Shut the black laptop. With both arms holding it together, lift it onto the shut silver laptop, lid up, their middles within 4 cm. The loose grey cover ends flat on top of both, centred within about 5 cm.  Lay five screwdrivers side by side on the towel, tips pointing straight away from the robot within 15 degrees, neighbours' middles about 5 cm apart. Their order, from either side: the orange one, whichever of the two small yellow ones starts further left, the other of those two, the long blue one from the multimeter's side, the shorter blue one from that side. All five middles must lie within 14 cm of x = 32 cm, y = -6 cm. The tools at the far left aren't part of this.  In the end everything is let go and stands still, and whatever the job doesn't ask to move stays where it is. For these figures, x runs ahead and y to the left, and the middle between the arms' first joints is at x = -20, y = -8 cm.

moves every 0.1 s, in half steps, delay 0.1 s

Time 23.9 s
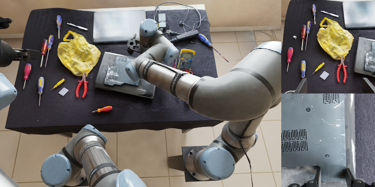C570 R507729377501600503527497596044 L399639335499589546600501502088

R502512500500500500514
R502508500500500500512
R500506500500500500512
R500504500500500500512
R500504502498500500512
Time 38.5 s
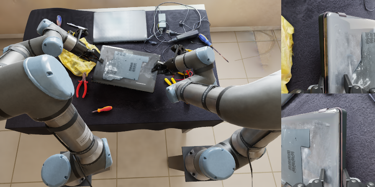C570 R517723364439577517576563485032 L443723379563577489574436481035

R492496547502496502500 L495496540502496500490
R492494547 L495496540
R490494549502494502500 L493496539502496500490
R490494551 L493496541502496498490
R490494551502494500500 L493496541502496498490
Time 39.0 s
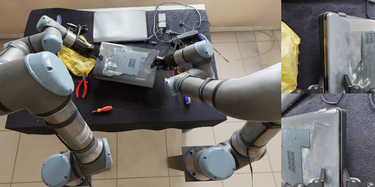C570 R516723371438577516576564487032 L442723385563577490575436482035

R490494551 L493496541500496498490
R490494549 L493496539
R490494547502496502500 L493496539500496500490
R490494547 L495496540
R492496549502494502500 L495496540502496500490
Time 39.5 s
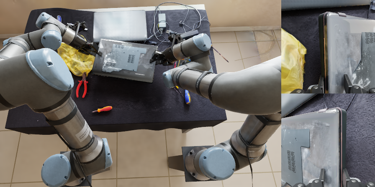C570 R515723378438577515576563489032 L440723390564576491575436484035

R492494549 L495496542
R490494551502494502500 L495496542502496500490
R490494551 L495494542502496500490
R490494547 L495494540
R490494547502496500500 L495494540500496498490
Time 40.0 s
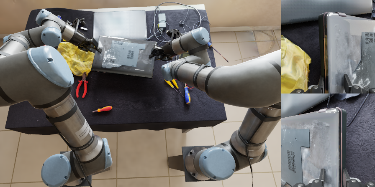C570 R514723385438577513576564490032 L439723396564577493575436485035

R490494547 L495496540
R490494549502494500500 L495496540500496498490
R490494549 L495496542
R490494551502494502500 L495496542502496500490
R490494551 L495494542502496500490
